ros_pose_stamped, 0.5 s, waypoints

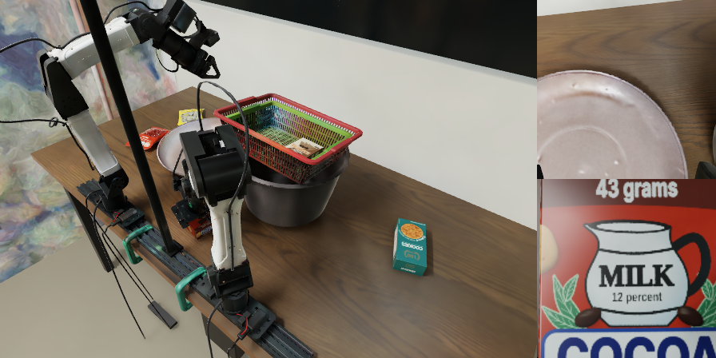R 127 45 28, 9 48 -87, 98 -18 0, 76. L 370 182 362, 72 -9 -69, -12 -99 0, 59. Camera -283 -571 759, 60 48 -64, 63 -77 1
right_pose: {position: {x: 0.1273, y: 0.0453, z: 0.0284}, orientation: {x: -0.744, y: -0.618, z: -0.195, w: 0.164}}
right_gripper: {position: 0.0763}
left_pose: {position: {x: 0.3695, y: 0.1816, z: 0.3617}, orientation: {x: 0.917, y: -0.057, z: 0.395, w: 0.022}}
left_gripper: {position: 0.0591}

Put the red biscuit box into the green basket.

right_pose: {position: {x: 0.1274, y: 0.0455, z: 0.0285}, orientation: {x: -0.743, y: -0.621, z: -0.192, w: 0.160}}
right_gripper: {position: 0.0664}
left_pose: {position: {x: 0.3693, y: 0.1816, z: 0.3621}, orientation: {x: 0.916, y: -0.052, z: 0.397, w: 0.021}}
left_gripper: {position: 0.0603}
